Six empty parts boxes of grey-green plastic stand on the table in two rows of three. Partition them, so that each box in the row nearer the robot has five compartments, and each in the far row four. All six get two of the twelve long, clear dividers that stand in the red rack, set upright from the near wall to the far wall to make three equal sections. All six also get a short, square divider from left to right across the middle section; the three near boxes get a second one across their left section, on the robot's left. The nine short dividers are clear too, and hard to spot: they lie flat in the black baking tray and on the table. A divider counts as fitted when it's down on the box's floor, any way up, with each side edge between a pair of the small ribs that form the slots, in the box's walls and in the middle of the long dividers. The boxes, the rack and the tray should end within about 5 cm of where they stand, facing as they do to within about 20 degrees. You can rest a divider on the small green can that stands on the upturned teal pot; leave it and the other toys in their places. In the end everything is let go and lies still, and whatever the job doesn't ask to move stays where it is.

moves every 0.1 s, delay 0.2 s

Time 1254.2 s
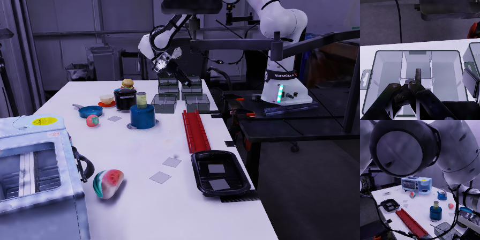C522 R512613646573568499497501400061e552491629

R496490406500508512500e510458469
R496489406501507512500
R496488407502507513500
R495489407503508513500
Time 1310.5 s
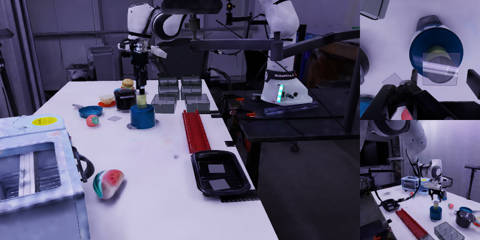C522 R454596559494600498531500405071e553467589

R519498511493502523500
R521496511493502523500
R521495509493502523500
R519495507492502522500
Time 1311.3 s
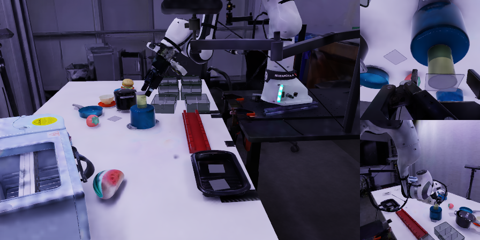C522 R459598561447583482532500405071e556465585

R500504505500501503500
R497503507
R496503506
R497503505
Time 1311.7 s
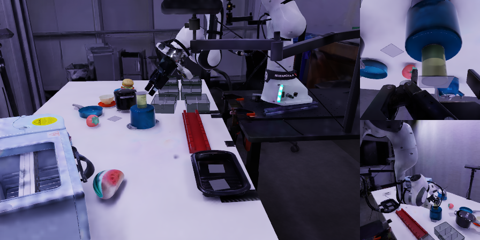C522 R462597560439577479532499405071e554466581

R498503504
R498503502
R499502501
R499501500
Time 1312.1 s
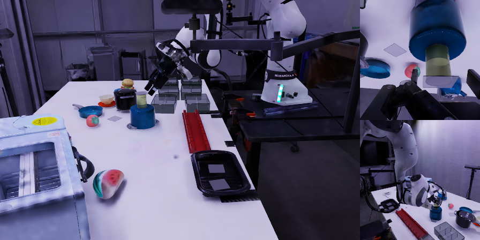C522 R462597562439577480531500405071e554466581

R498500499
R498500499
R498500499
hold
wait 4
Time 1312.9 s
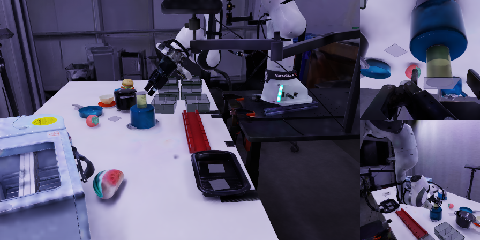C522 R462598562439577480531500405071e553466581

hold
R500500500500500500465
R500500500500500500465
R500500500500500500467
R500500500500500500477
R500500500500500500485
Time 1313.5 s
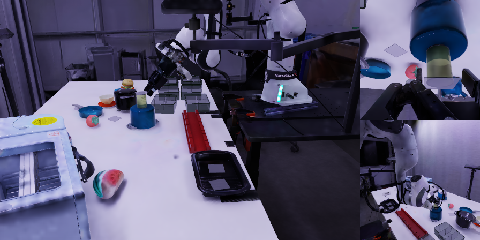C522 R461598562439577480531500405054e553467581

R501500500500500500486
R501500500500500500486
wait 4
R501493500
R501486500500502500490
R503478508501507498490
R506471516501512496490
R515475532502517491490
R524481547502520488490
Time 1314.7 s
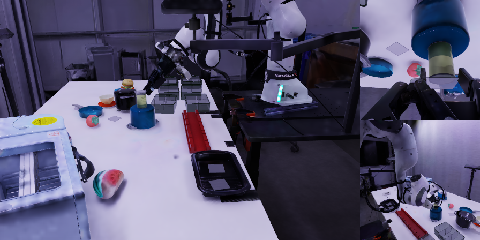C522 R460596563438576482527500404049e555465581

R533489562501523484490
R538494572500525481490
R540497577499524479490
R532495559498518483490
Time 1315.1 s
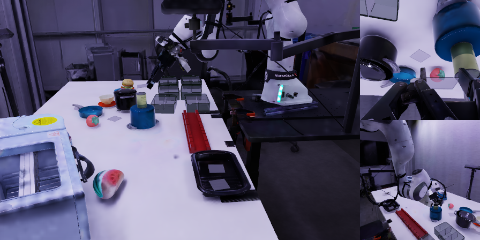C522 R463593576444583495509501400049e562460581

R532495563498518482490
R534496569497517479490
R535498579496517475490
R535497586494513473490
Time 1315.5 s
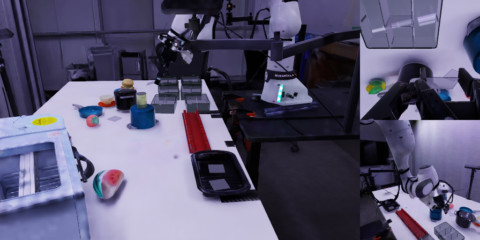C522 R472595596461592503489499401049e570456588

R534497587493509472490
R532498585492504472490
R530501584491501471490
R528505584491497471490
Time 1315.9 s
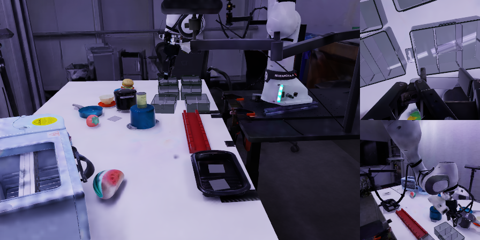C522 R483595622487599502475499403049e573455597

R527509588491494470490
R527511592493490469490
R527512596494488469490
R527511598496487469490
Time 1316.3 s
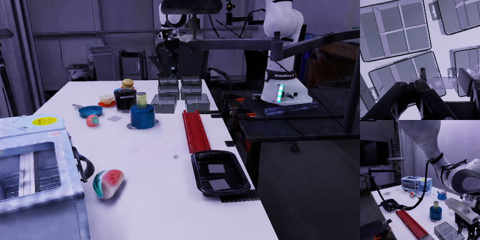C522 R493595645515599493478497403049e569461607

R527510599497486469490e452570542
R527509599499485471490e455575538
R526507599500485472490
R524505593502486474490
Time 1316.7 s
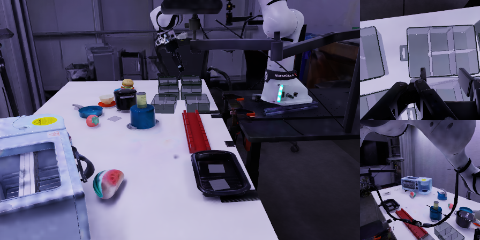C522 R503598671543590491491495401049e558475619

R522502588503488476490
R520500579504490479490
R518498572505491482490
R515501561505493485490
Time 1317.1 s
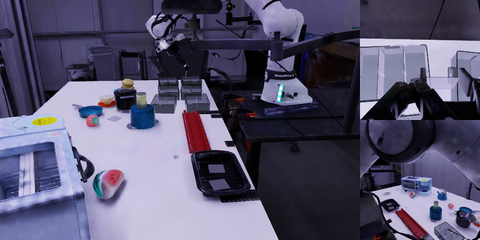C522 R511601695563577498505494400049e549494628

R513504552505495487490
R509508537505497490490
R507510526505499493490
R505504517504500495490
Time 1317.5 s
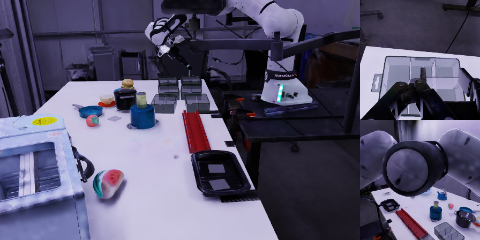C522 R515605710572570504512493401049e546509632

R505496514504500495490
R505494513504500497490
R506494512504501497490
R507494512504501497490
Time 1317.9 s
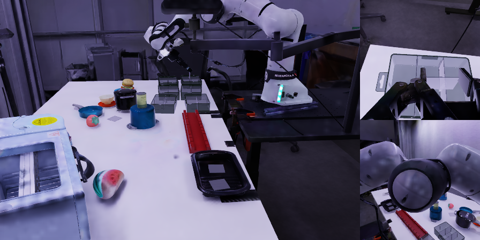C522 R515608712573568506514493401049e545517633

R507494512504501497490
R507494510504501497490
R505495506503501498490
R503496503
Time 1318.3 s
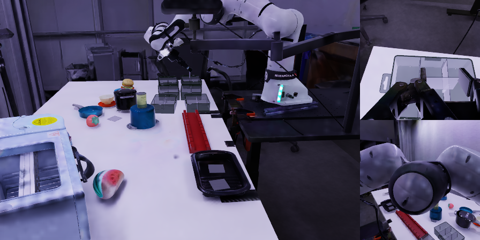C522 R515608714574567507514495401049e545518633

R501497500
R501498499
hold
hold
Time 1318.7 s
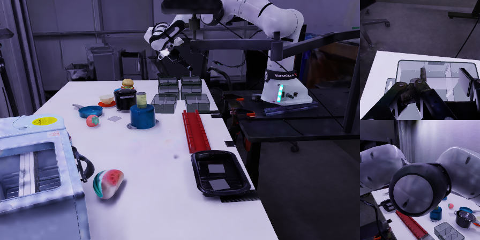C522 R516607715575565508514497401049e545519634

hold
R501500498500500499490
R501500498
R501500498
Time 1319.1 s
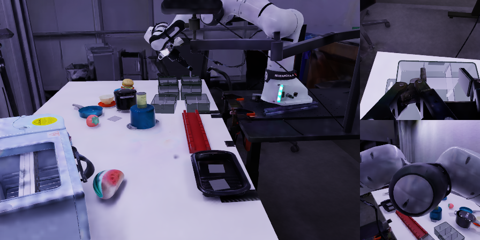C522 R516607715575565508513497401049e545519634

hold
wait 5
R499503499
R499506500
R499508501
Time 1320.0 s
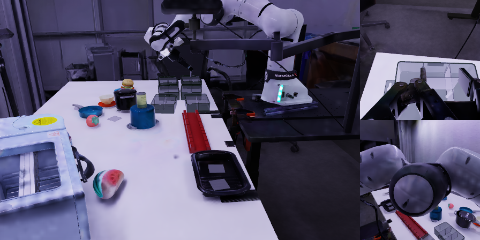C522 R516607715576565508513497401049e545519633

R499508500
R499506500
R499504500
R498502501
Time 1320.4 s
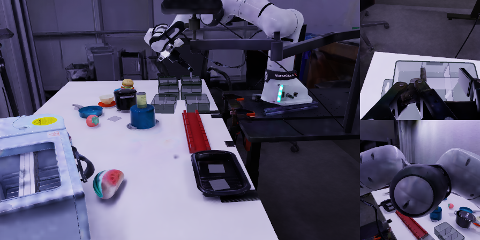C522 R517608714576564508513497401049e545520633

R498502501
R498502501
R498503501
R498502501
R498502501
R498502501
R498502501
R499502501
R499502501
R499502501
R499502500
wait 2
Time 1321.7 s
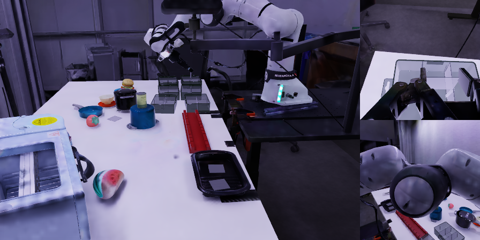C522 R516609714576565508513497401049e545520633

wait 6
R500501501
R499503502500499500490
R499504502
R498505502
R499506502
R499506502
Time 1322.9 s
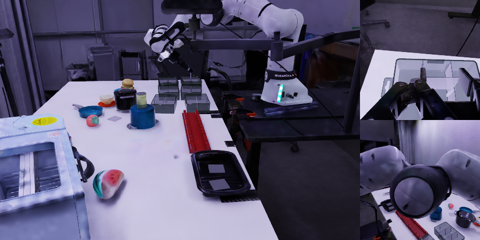C522 R516609714576565508513497401049e545520633

R498506502
R498506502
R498507502
R497509503
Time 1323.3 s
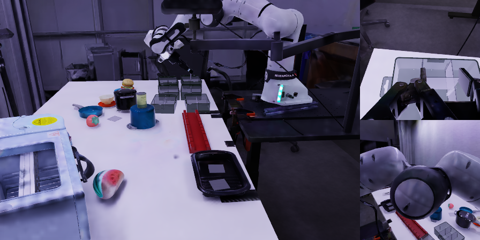C522 R516611714576565508514497401049e545521633

R498510502
R498511502e499509500
R498510502502500501490
R498510502
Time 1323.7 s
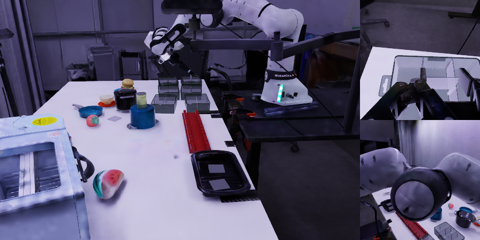C522 R517613714576565508514497401049e545522634

R498509502
R500509501502500500490
R500507501
R500505501
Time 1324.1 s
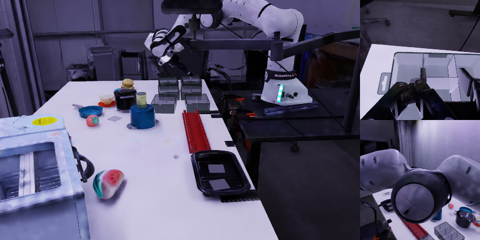C522 R517615714575565509514498401049e544523634

R499502501
hold
hold
hold
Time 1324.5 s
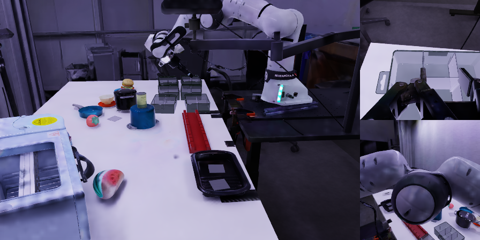C522 R517617714575565509514499401049e544524634

R499500501501500499514
R499500501501500499512
R499500500501500500513
R498500500500500500505
hold
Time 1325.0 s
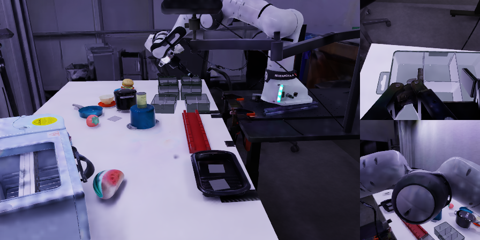C522 R517617714576565510514499401059e544524633

hold
hold
hold
hold
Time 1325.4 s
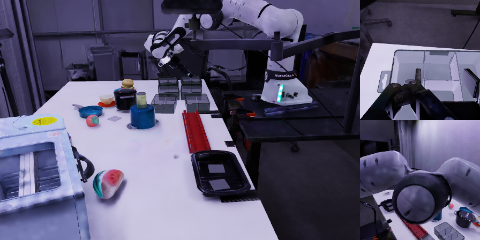C522 R516617714576565511514500401062e544524633

hold
R502499499
R502499499
R502499499
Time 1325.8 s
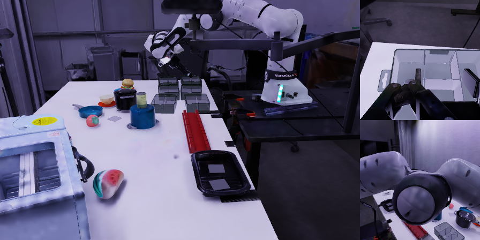C522 R516617714575565510514500401062e544525633

hold
hold
hold
hold
R500493500
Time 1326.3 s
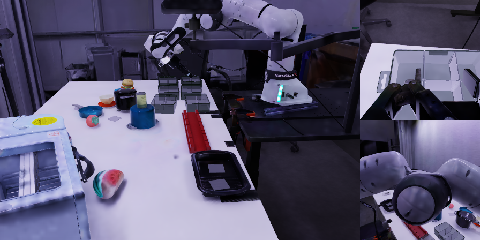C522 R516617714576565510514500401062e544525633

R500486500
R500481494
R501476488
R503480470500500502500
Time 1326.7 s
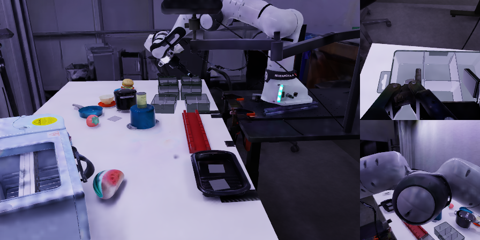C522 R516616714576565510514499401062e544524633

R504485453499500503500
R505490433500501505500
R507493419500501506500
R511493406500501507500
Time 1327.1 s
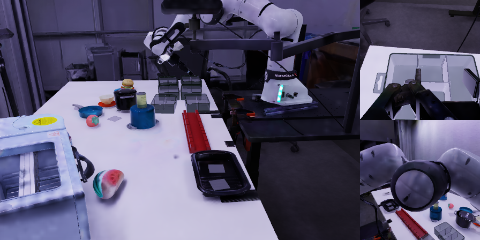C522 R516613709575565509514499401062e544516631

R514492398500501508500
R517491394500501510500
R519490392500501511500
R520490392501501511500
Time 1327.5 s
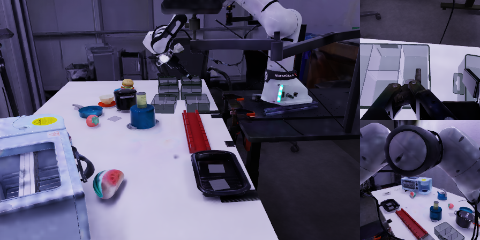C522 R514613687572569507513498401062e544498624

R521490393501501511500
R521490394501502512500
R521491396501502513500
R521491398502502513500
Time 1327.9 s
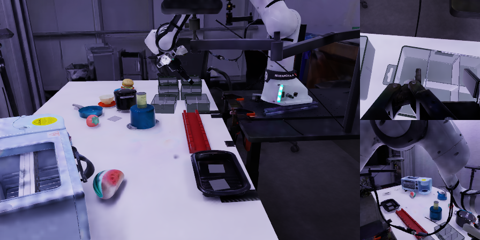C522 R515613658565576505511497401062e549481615

R521491400502502513500
R521491400502502513500
R520491402502502513500
R520491403502502513500
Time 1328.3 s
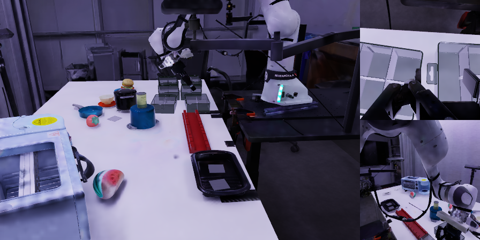C522 R516614629557582503510497401062e555470605

R520492405502502514500
R521493407503502514500
R521493408503502514500
R521494409503502514500
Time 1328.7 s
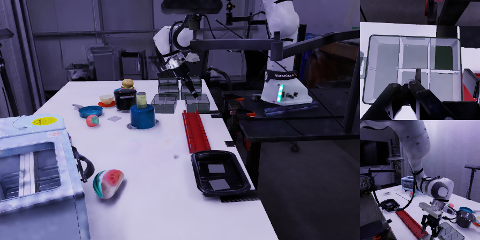C522 R517614599547588501508496400062e560463596

R520495411503502513500
R520496412503502513500
R519496414502502513500
R519497414502502513500
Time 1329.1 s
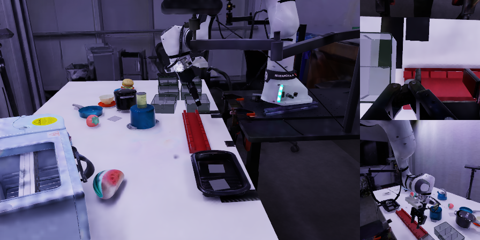C522 R519614570536593500507497400062e564459587

R518498415502503513500
R518499416502503513500
R517501415502503513500e507500464
R516504415502502512500e502505462
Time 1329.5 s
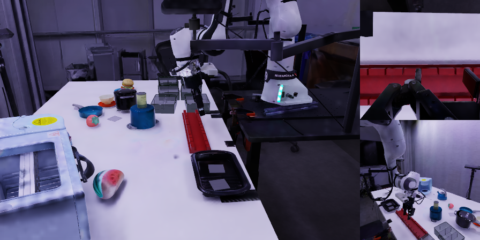C522 R520614542525597500505498400062e565458577

R514506414502501511500
R510508414501501511500
R507510414501502510500
R506511415500502510500
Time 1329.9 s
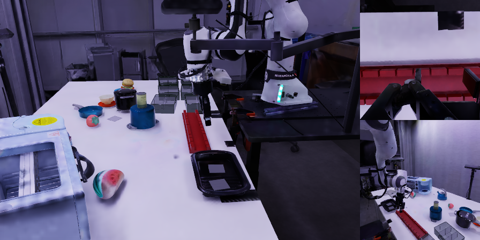C522 R524614514514599500503500400062e566459566

R506512414500502509500
R506512418500501508500
R506512422501501508500
R505513433501500507500
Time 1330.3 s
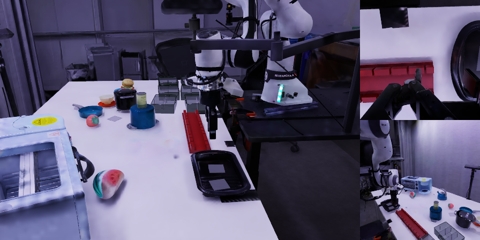C522 R525615488506600500501499400062e564465554

R505514442502500506500
R504524463502500504500
R502533481502500503500
R502535495
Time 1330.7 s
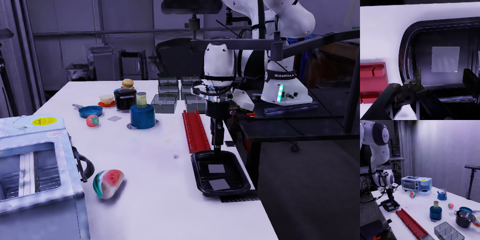C522 R526618467500600498501498400062e562472543

R502533499
R504522498
R506511496
R507503495
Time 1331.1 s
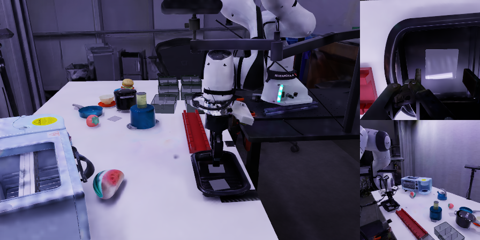C522 R525627465500600501500501400062e560478538

R507499495
R507498496
R508499498
R507499499
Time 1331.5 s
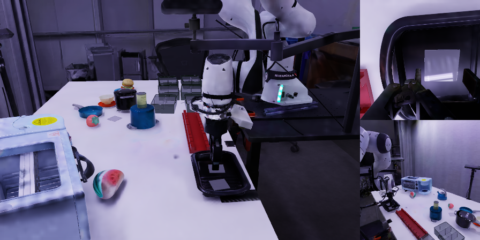C522 R525629464500600501500501400062e559480537

R506500501
R504500503
R502499504
R501498504
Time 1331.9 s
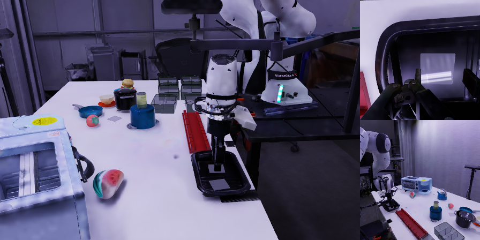C522 R526629463498600500501500400062e559480536

R500497502
R500496502
R500496501
R500497501
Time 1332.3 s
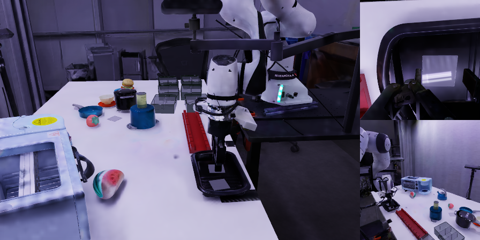C522 R527630464498600500501500400062e560480536

R500498501
hold
hold
hold
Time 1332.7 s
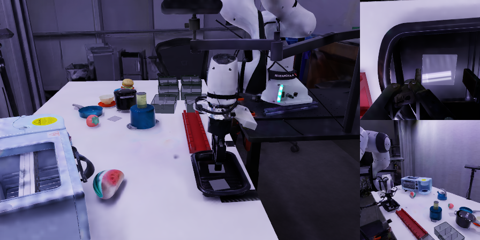C522 R527629464497600500501500400062e560480536

hold
R500503500
R500506499499501500500
R500509500
R500511500500501500500
R500512500
R500513498
R500512497
